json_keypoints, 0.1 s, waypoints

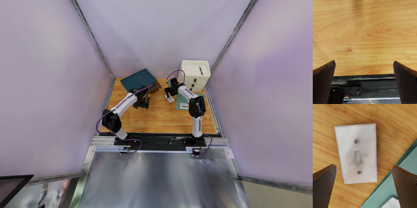R 468 -119 75, 44 22 -87, 46 -89 1, 85. L 272 168 145, 24 -1 -97, -8 -100 -1, 85. Camera -158 25 954, 50 1 -86, 2 -100 0
{"right": {"points": [415.0, -145.5, 179.6, 444.3, -72.5, 75.0, 492.3, -165.6, 75.9]}, "left": {"points": [243.9, 169.1, 261.7, 267.9, 115.3, 144.6, 276.9, 220.4, 145.7]}}

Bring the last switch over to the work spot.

{"right": {"points": [412.7, -137.6, 180.9, 437.0, -63.3, 75.7, 488.4, -155.3, 75.4]}, "left": {"points": [243.1, 169.2, 260.7, 267.9, 115.6, 143.7, 276.2, 220.7, 144.8]}}
